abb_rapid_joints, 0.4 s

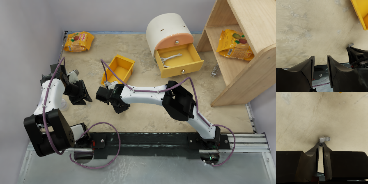R joints 72 132 105 -52 19 44, 173 126 19, 35 7 -93, 43 -90 10, 8. L joints 19 68 45 -55 20 -4, 189 304 90, 26 -26 -93, 31 -89 34, 33. Camera -168 31 879, 46 1 -89, 1 -100 -1
T_ROB_R: MoveAbsJ [72.1,132.2,105.3,-52.3,19.0,43.8], vmax, fine, tool0;
T_ROB_R: g_MoveTo 7.8;
T_ROB_L: MoveAbsJ [18.9,68.5,44.5,-55.5,19.8,-4.3], vmax, fine, tool0;
T_ROB_L: g_MoveTo 32.6;

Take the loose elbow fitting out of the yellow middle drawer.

T_ROB_R: MoveAbsJ [72.2,132.1,105.7,-52.4,19.0,43.9], vmax, fine, tool0;
T_ROB_R: g_MoveTo 0.0;
T_ROB_L: MoveAbsJ [18.8,68.5,44.6,-55.8,19.9,-4.5], vmax, fine, tool0;
